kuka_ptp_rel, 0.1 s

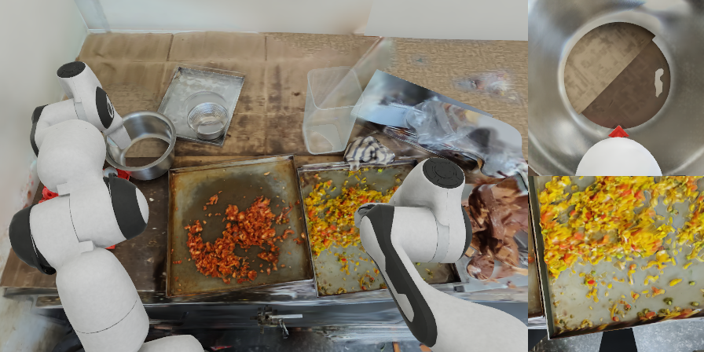R joints 0 -40 0 -158 1 119 45, 330 -267 319, 1 1 -100, 0 -100 -1, 78. L joints 17 33 5 -90 -3 123 110, 649 524 211, 0 1 -100, -67 -74 -1, 41. Camera 2 20 1164, 48 3 -88, 4 -100 -1

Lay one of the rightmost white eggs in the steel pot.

R: GRIP(78.0)
L: PTP_REL {A1 -1.05, A2 3.21, A3 -0.21, A4 4.59, A5 -0.03, A6 -1.36, A7 -1.40}
L: GRIP(39.5)
